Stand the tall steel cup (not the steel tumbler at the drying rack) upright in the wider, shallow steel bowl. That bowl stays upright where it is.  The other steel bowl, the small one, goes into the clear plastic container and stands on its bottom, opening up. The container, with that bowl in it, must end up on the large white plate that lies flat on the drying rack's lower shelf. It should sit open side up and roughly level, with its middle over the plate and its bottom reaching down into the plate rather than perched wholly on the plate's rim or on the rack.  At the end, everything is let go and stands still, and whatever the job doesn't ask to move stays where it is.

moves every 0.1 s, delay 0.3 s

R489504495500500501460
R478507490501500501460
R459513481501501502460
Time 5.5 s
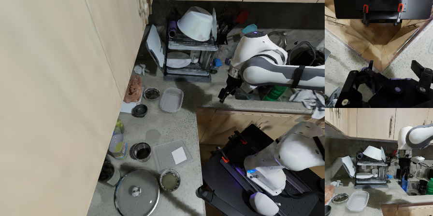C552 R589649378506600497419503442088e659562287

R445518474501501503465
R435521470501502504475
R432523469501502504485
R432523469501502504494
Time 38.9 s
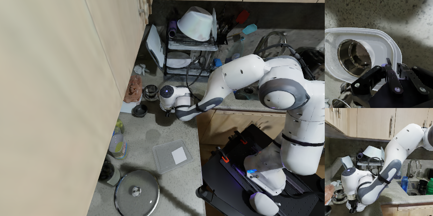C552 R513706400509593536477537410006e596578336

hold
hold
hold
hold
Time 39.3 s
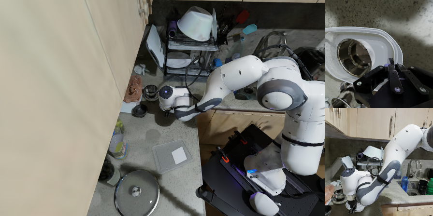C552 R512706401509593537477538410004e596578336

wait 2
R501488499
R501477499
R501457499
R503439498
R507426501
R512420504
R521431518498495498496
R530444532498491498496
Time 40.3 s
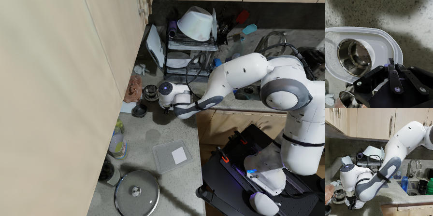C552 R511695402508592538475538411004e599575335

R537464545498488498496
R542479553497488498496
R542489555497487499496
R539492555497486500496
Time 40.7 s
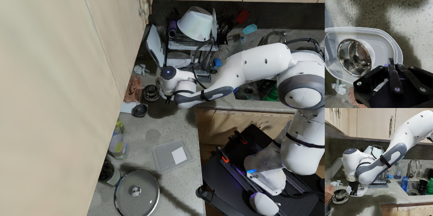C552 R515676411507592539481540410004e606570333

R536492551498486501496
R533492548498487501496
R525493538498489501496
R518494530499490501496
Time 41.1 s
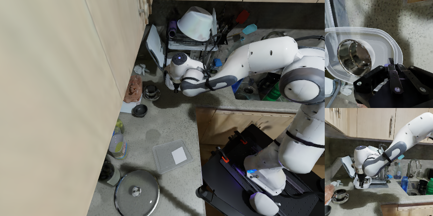C552 R527674430504592538491539408004e611569336

R508495517499493501496
R500496508499495501496
R496497502499496501496
R495497501499496502496
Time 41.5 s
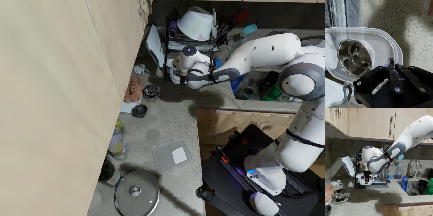C552 R535673440502592538498538408004e613569339

R495497501499497502496
R496497501499497502496
R497497501
R499498501
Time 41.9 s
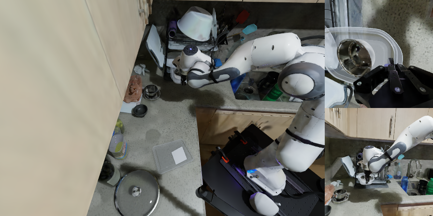C552 R535673441501592538500538408004e614569340

hold
hold
hold
hold
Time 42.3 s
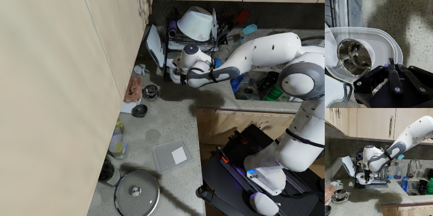C552 R535672441499593538501538407004e614569340

hold
hold
hold
hold
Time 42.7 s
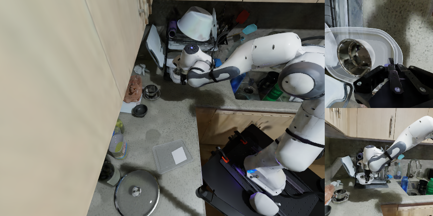C552 R535672442499593538501538407004e614570340

R500500512
R500502524
R500504544
R499507559501500499496
R498510568
R497512572501500498496
R495512573
R494511573501501498496
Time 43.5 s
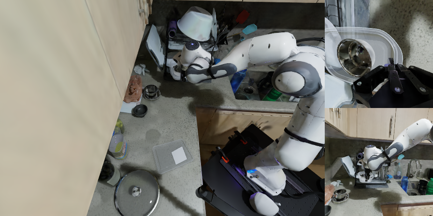C552 R536672452498592538501538408004e613573345

R494510568
R493510564
R493509553
R493508544501500498496
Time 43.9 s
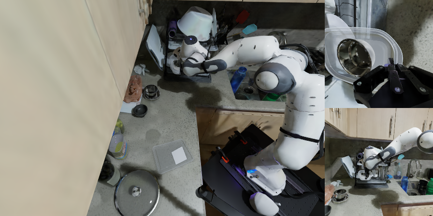C552 R536674474498592540500540408004e608584357

R493508537
R493508532
R494509531
R495509531
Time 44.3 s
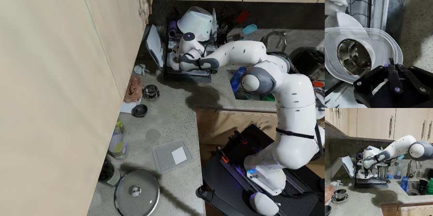C552 R536677487498591541500541409004e605595365

R495510530
R495510530
R495508522
R494505515
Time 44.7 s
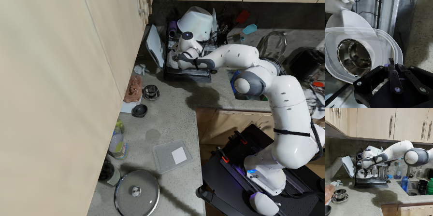C552 R536679495499591541500541409004e603604370

R495505507500500499524
R495505503499500499524
R496505500499500499522
R497506499499500498513
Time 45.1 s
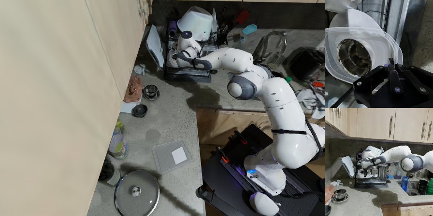C552 R535679500498591541500541409005e602612373

R497504500
R498501500
R498498500
R499497500
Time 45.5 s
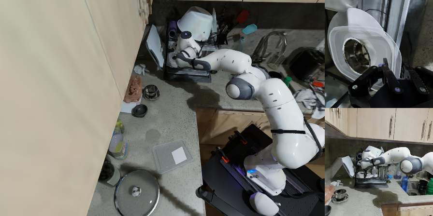C552 R535681500499592540501540408028e601615374

R501497500
R502498500
R503500500
R503500500
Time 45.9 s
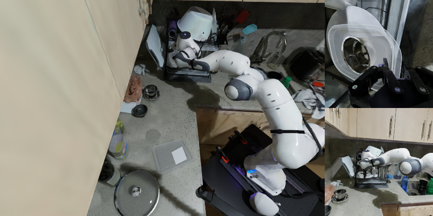C552 R534681500499591540501540409028e601617374

R502500502503500500500
R501500504506500500500
R501500506509500500500
R502500506510501500500
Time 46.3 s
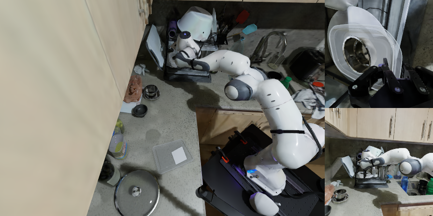C552 R534680501499591541501541409028e601617374

R503499505511502500500
R504497503511502500500
R505496502511502500500
R505496501511502501500
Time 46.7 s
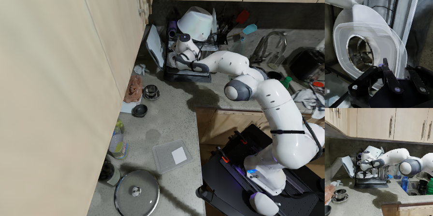C552 R533681504499588548502548412028e600617374

R506496501510502501500
R506497500510502501500
R506497500510502501500
R505498499510502502500
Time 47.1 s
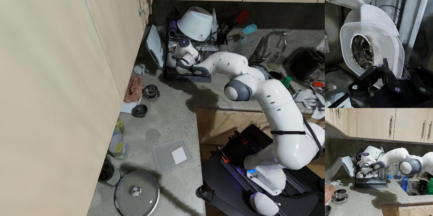C552 R533681507499581558503558419028e599614372

R505498497507501502500
R505499494503501502500
R506492486502501502500
R506485478502501502500
